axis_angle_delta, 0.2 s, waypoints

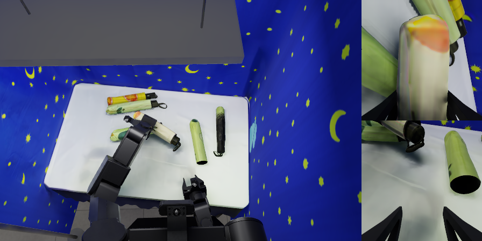R 294 -67 55, 88 22 -43, 24 -97 1, 53. L 568 129 85, 62 -9 -78, 67 -46 58, 55. Camera -7 2 1287, 44 -3 -90, -3 -100 1

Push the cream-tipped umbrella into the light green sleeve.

right rotation: -0.60 0.33 0.72 0.1; gripper: 5.4
left position: -0.7 -3.5 1.8; rotation: 0.01 -0.15 -0.99 10.1; gripper: 3.8
